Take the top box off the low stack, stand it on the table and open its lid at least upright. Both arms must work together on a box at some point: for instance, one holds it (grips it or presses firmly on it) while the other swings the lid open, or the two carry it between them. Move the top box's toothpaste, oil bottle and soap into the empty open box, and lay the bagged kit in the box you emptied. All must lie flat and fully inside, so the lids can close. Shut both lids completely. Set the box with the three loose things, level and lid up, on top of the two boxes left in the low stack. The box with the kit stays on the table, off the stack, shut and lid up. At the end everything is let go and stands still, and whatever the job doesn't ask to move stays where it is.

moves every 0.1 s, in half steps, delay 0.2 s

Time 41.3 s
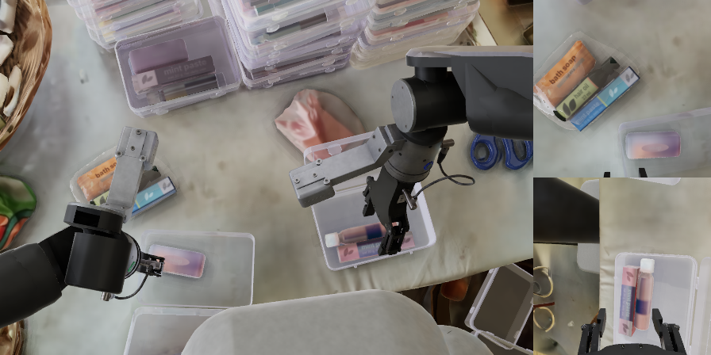C579 R532770284490591459477538590056e603667296 L451773273500600499598500480039e388678234

R431502478508508503500 L488490536504524499508
R428504482510510502500e471552503 L487492532504524501506e498482512
R431504478510510502500 L488492533504522501500
R425502475508510503495 L489492531504524501500
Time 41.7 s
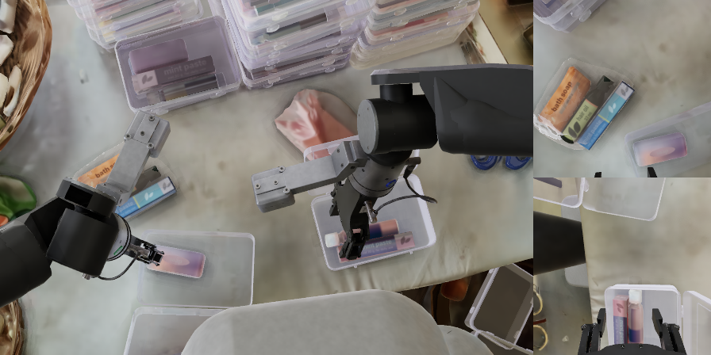C579 R519771283487594468485530594056e599673297 L449772279502600501592499461058e388676235

R425502477508510503495 L488494533504526499500
R429502478508510503500e455546503 L489494529502524498500
R431504478508510501500e449544502 L489494529504522501500
R430504484510508502500 L491496529504522501500e500474522
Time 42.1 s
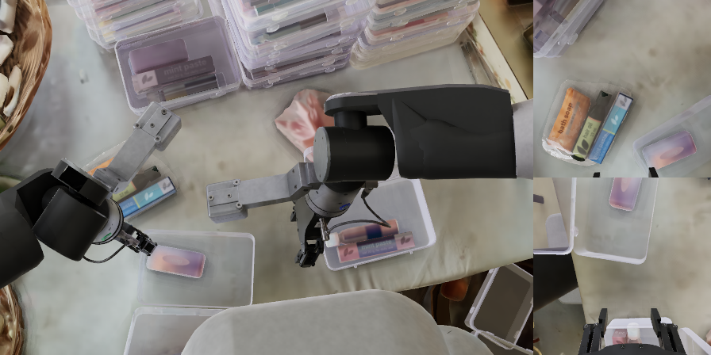C579 R504771281484596477493522597052e591684297 L447771284503600501583499445060e388674237

R424504479508508503500 L491496527502524498500e500466526
R426504480508510501500e432526505 L484496538504526501500
R427504486512512500500e431530499 L485498544504524501500
R433504487512512502500 L487498540504522501500
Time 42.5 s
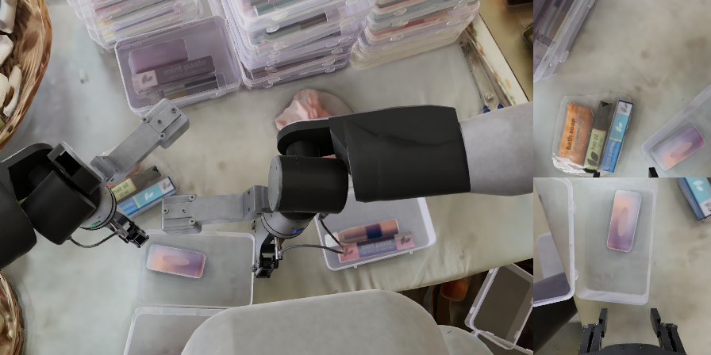C579 R490771278482597486501515599052e580692297 L446771289504600502572499431060e388671240

R458502485506508503500 L491496527504514501500
R468502487506506501500e462490510 L492498521502510500500e504470523
R465502492506508501500e455478517 L494500523502512498500e506468525
R468500499508504499500 L487498528504512501500
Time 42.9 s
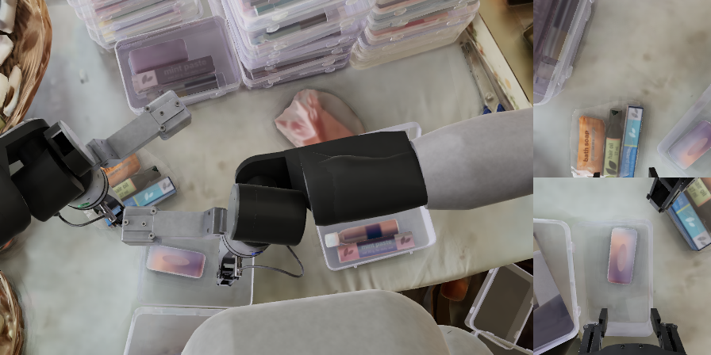C579 R480772276480598494509508599052e570696297 L444772294504600502562499422060e389667244

R473502502508506499500 L490498523504510501500
R476502496506504501500e465478513 L495498517502508500500
R483502493502504500500e469468517 L495498515502506500500
R487500504506502499500 L495498515502506500500
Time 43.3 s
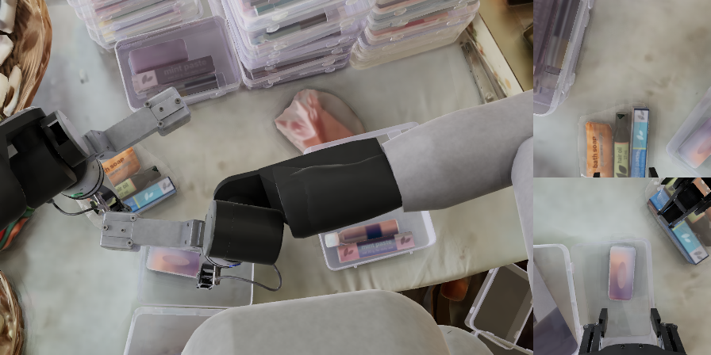C579 R474772275480598499514503599052e563694298 L442772298505600503556499417060e390663248

R485500504506502501500 L496498513502506500500e506480515
R486502498502502500500 L498496514502506500500e506478515
R486502498502504500500e477484506 L495496515502506500500
R490502496e479482507 L496496512
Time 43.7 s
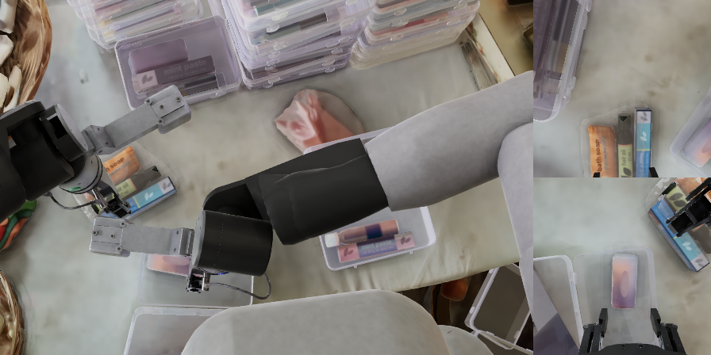C579 R471772275480598503515501599052e558690300 L442773300505600502553499415060e391661250

R495500503 L497496508
L499496506
L499496506
L499496504
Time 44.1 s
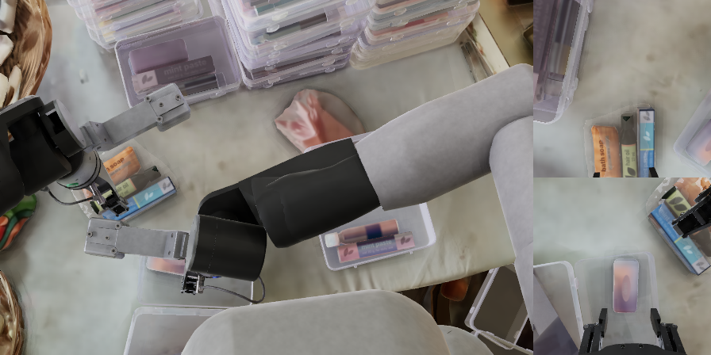C579 R470772275480598503517500599052e555688301 L441773301505600502552499414060e391660251

hold
hold
hold
hold
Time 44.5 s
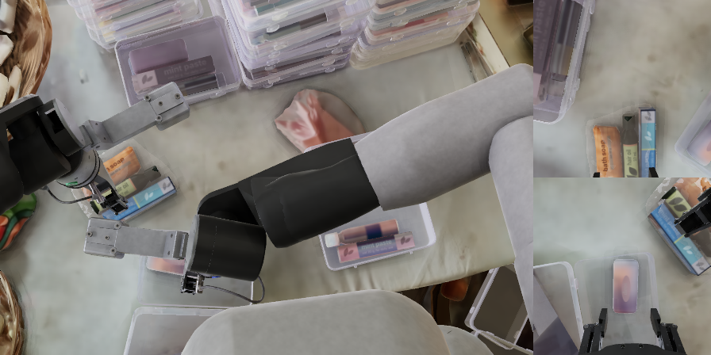C579 R469772275480598504517500599052e555688301 L441772301505600503551500414060e391660251

hold
R497524495
R493548493
R500552490
R501540492
R501524496
R501512496
